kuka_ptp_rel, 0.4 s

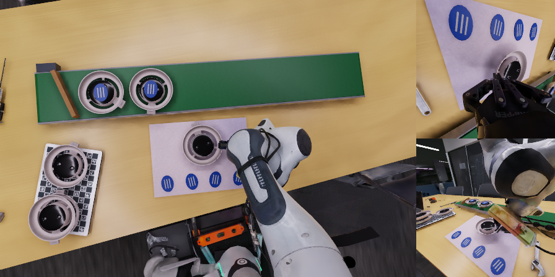R joints 17 7 -22 -140 47 136 -39, 473 38 43, 3 46 -89, 6 89 46, 6. Camera 459 171 893, 5 -10 -99, -8 -99 9

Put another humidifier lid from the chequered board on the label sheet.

PTP_REL {A1 -0.13, A2 -0.01, A3 0.12, A4 0.03, A5 -0.05, A6 -0.03, A7 0.04}
GRIP(0.0)
